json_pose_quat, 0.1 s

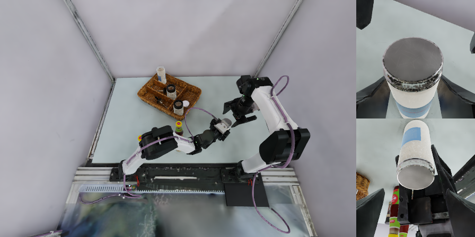R 259 -245 189, 1 1 -100, -94 -35 -1, 83. L 257 -237 109, 66 -75 -2, -75 -66 -1, 59. Camera -119 10 848, 50 3 -87, 1 -100 -2
{"right": {"position": [0.259, -0.245, 0.189], "rotation": [0.005, -0.822, 0.569, -0.002], "gripper": 0.083}, "left": {"position": [0.257, -0.237, 0.109], "rotation": [0.282, 0.651, -0.298, 0.639], "gripper": 0.059}}

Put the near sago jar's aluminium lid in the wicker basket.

{"right": {"position": [0.259, -0.246, 0.189], "rotation": [0.005, -0.822, 0.569, -0.003]}, "left": {"position": [0.257, -0.238, 0.112], "rotation": [0.284, 0.649, -0.294, 0.641], "gripper": 0.017}}
